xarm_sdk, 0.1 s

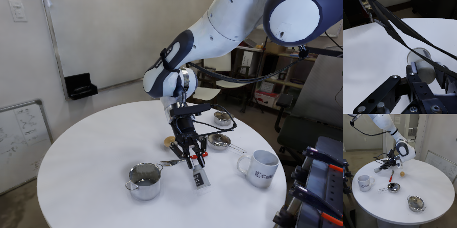R 469 89 72, -75 41 -52, 48 88 -1, 31. Camera 245 531 513, 54 -70 -47, -78 -63 5
arm.set_servo_cartesian([469.0, 89.3, 71.7, -179.3, -58.3, 150.5])
arm.set_gripper_position(295)

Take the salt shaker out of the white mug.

arm.set_servo_cartesian([472.9, 92.7, 62.7, -180.0, -59.8, 150.6])
arm.set_gripper_position(4)
